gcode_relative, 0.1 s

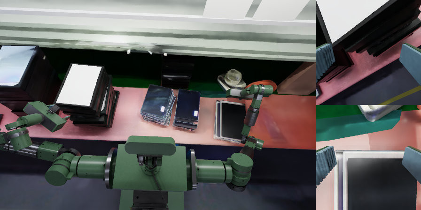R 527 -541 126, 37 -5 -93, -13 -99 1, 86. L 259 477 357, 55 0 -83, -50 -80 -33, 86. Camera -100 -15 1176, 46 0 -89, 3 -100 2

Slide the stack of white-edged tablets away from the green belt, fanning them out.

T1 G91 G1 X3.7 Y-1.1 Z-2.8 A0.0 B0.1 C0.0 S85.6
T2 G91 G1 X0.0 Y0.0 Z0.0 A0.0 B0.0 C0.0 S85.8
